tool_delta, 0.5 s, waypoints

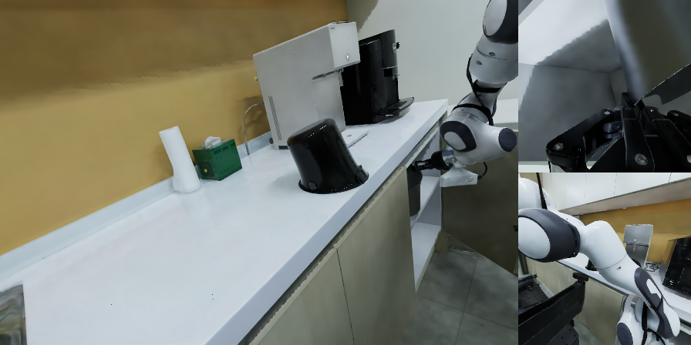R 536 469 990, -27 45 85, -95 -25 -18, 5. Camera 656, -8 31 95, 97 25 0

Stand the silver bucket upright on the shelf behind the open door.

R514522525500495499495
